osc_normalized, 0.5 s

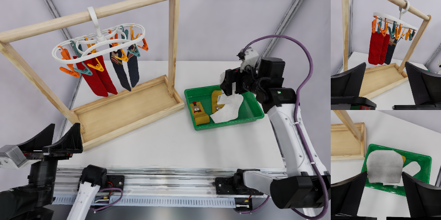R 359 -245 292, 80 35 -50, 40 -92 -1, 77. L 94 315 404, 95 0 33, -10 -95 29, 87. Camera -121 8 864, 51 2 -86, 2 -100 -1

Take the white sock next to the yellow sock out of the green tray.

[0.050, 0.394, -0.160, 0.008, 0.105, -0.069, -0.66, 0.000, 0.000, 0.000, 0.000, 0.000, 0.000, -1.00]
